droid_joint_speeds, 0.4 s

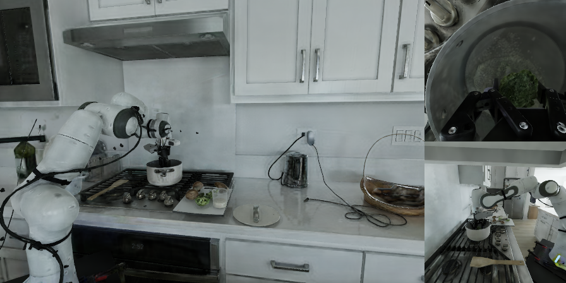R joints 22 34 22 -82 -13 112 49, 544 444 91, -3 -1 -100, 7 100 -1, 54. Camera 50 -806 496, 54 82 -16, 83 -55 -1

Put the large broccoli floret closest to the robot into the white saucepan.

[0.01, 0.02, -0.01, -0.03, -0.03, 0.04, 0.02, 0.39]
